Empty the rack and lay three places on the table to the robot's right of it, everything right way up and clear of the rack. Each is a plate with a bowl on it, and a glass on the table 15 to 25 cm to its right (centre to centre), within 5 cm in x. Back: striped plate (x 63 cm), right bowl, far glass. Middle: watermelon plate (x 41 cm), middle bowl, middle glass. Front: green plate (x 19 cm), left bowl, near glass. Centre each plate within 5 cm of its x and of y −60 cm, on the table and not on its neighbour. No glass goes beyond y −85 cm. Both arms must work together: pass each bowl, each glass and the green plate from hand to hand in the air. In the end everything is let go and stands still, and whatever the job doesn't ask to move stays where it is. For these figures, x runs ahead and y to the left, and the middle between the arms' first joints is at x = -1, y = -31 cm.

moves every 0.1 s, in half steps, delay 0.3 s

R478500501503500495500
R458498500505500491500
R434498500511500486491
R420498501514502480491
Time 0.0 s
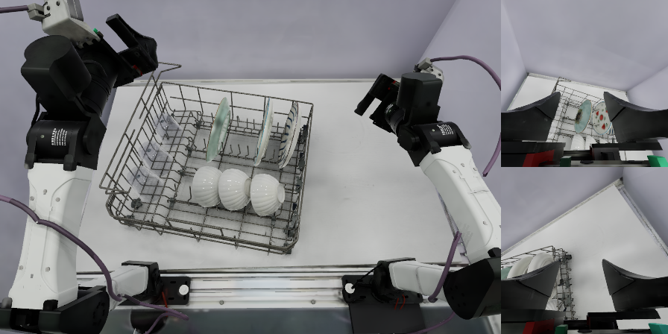C560 R581646380514549586589531468089 L442594376505502600592461496088

R422498505518508478493
R426492507521512477487
R430490507522516478488
R432490504524516479491
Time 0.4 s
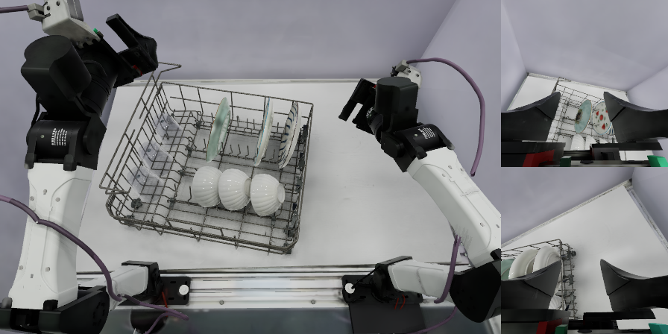C560 R568646378511546588593526475080 L442594376505502600592461496088

R460490504521518485500
R460488501521518485488
R454488498521518485488
R436490494523514481492
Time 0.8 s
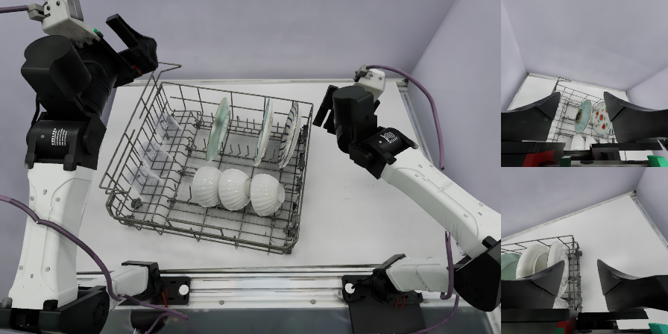C560 R553647378514539591596517478068 L442594376505502600592461496088

R448490494518510485500
R452482495520514486489
R453476493521516485488
R435476487523514481491
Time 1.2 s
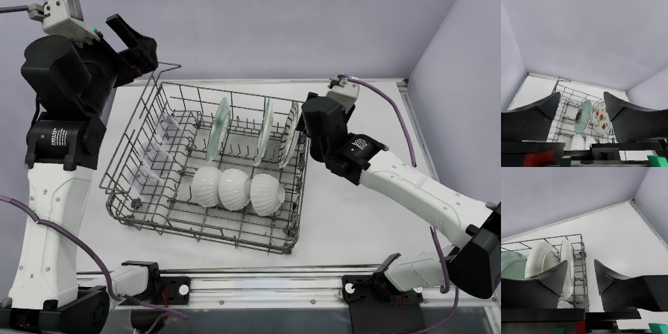C560 R542648377518531593597512478057 L442594376505502600592461496088

R443476489520510486500
R449472488519512488495
R450468486521516489495
R432468481522516487500
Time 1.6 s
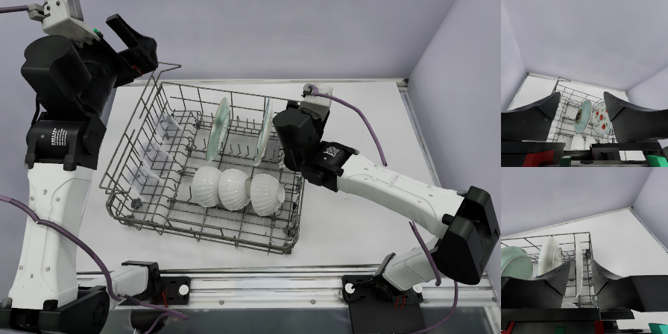C560 R532650375521524595597505478045 L442594376505502600592461496088

R444478481516512489500
R453492481514514488500
R466494487514516488500
R462494486513518489500
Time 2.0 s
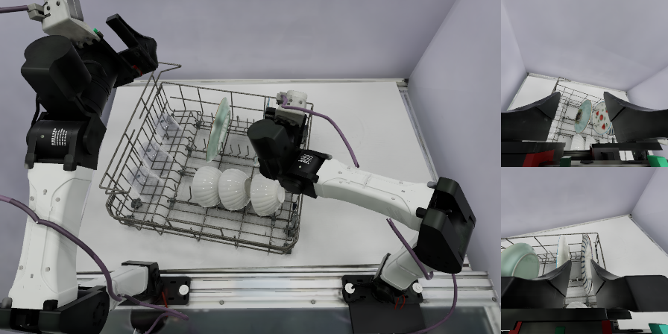C560 R521649373523516596597500477041 L442594376505502600592461496088

R458498484511514490500
R466496487510512492500
R485488491508512495500
R492490493507512497500
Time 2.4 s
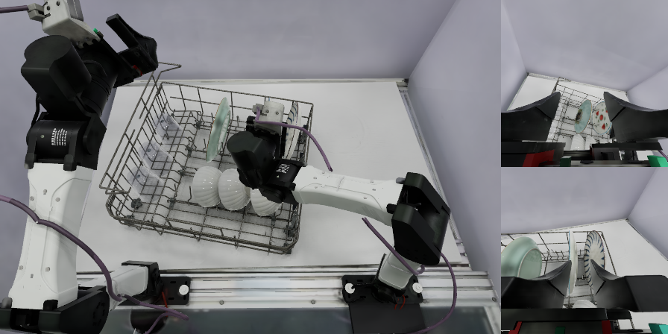C560 R513652371527510596596494474041 L442594376505502600592461496088

R494494494505510496500
R491500495505510496500
R490506494503508495500
R490508494503508495500
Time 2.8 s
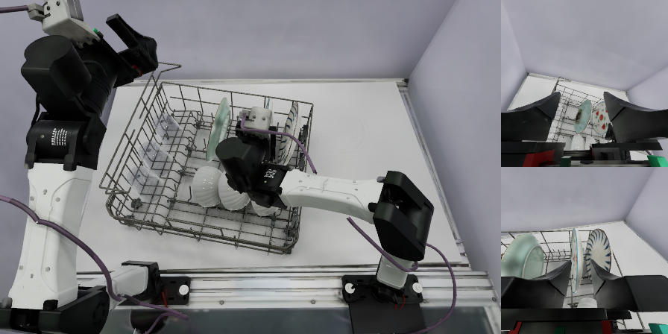C560 R510653370530506595595492471041 L442594376505502600592461496088

R490506494502508497500
R491502495502508497500
R494498494502506497500
R497494493
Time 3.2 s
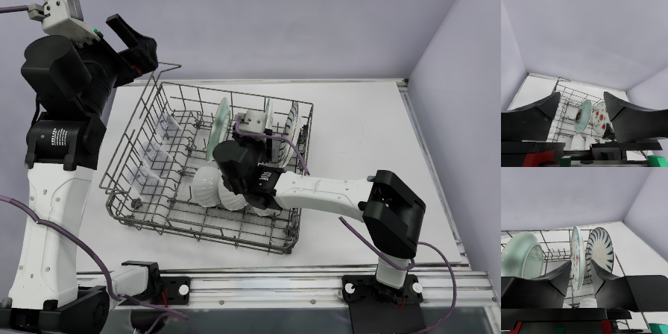C560 R508655370531505595595490469041 L442594376505502600592461496088

R498492492
R500496493
R500498493
R500498493
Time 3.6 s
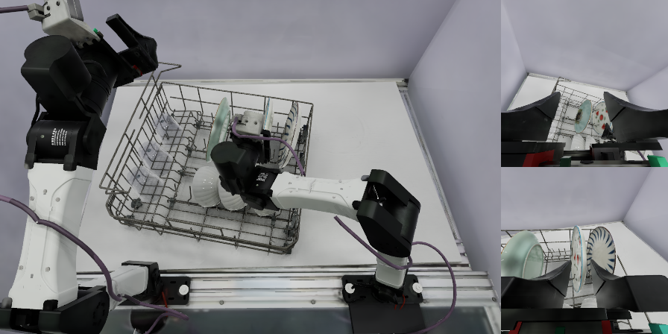C560 R507656370532504595594490468041 L442594376505502600592461496088

R500500496
hold
hold
hold
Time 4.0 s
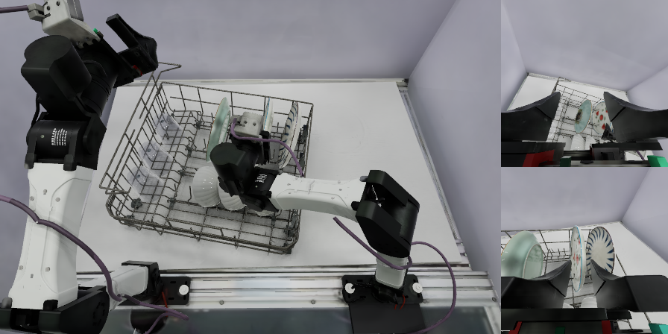C560 R507655369534504594594489467041 L442594376505502600592461496088

hold
hold
hold
hold
hold
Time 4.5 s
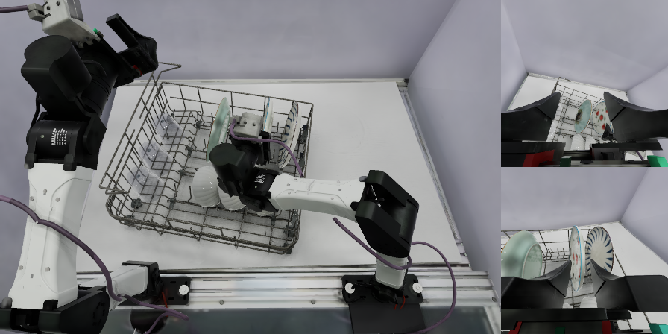C560 R507655369534503594593489466041 L442594376505502600592461496088

R501504505
R504508509
R507512511499502502500
R510518515
R510520515
R511520516
R513520517498502499493
